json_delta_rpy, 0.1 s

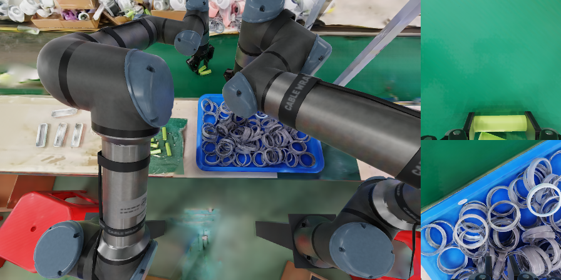R 454 -98 176, 0 0 -100, -50 -87 0, 19. L 713 48 5, 1 0 -100, 66 -75 1, 52. Camera 69 3 747, 36 0 -93, 1 -100 0

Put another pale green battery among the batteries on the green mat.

{"left": {"position": {"x": -0.8, "y": 0.6, "z": 3.4}, "grip": 0.13}}
